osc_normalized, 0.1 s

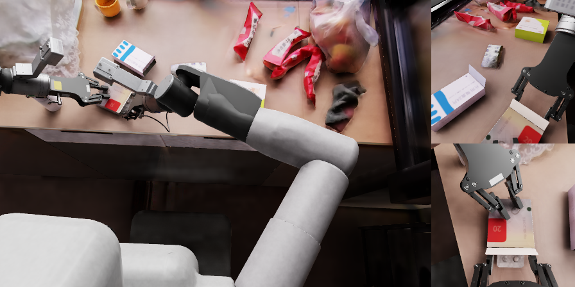R 447 89 24, 25 60 -76, 93 -38 1, 51. L 475 165 34, 24 -73 -64, -95 -31 0, 21. Camera 109 -156 758, 31 1 -95, 5 -100 1

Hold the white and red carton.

[-0.014, -0.034, -0.001, 0.089, -0.033, -0.001, -0.58, 0.000, -0.002, 0.008, 0.000, 0.000, 0.000, 0.43]
